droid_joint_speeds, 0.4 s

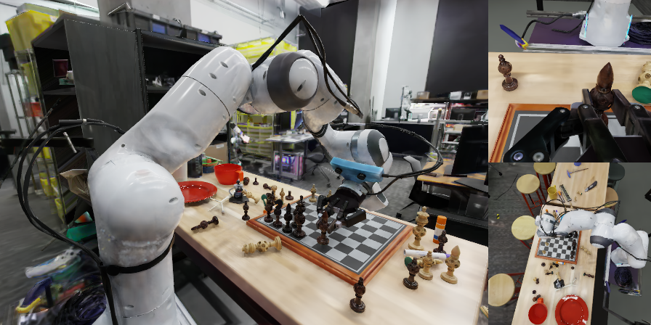R joints -5 44 -5 -81 -6 59 -11, 425 -110 84, -92 2 -39, 1 100 2, 25. Camera -97 -389 391, 64 73 -24, 75 -66 0

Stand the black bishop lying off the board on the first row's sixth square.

[0.00, 0.04, 0.00, 0.01, 0.00, 0.03, 0.01, 1.00]
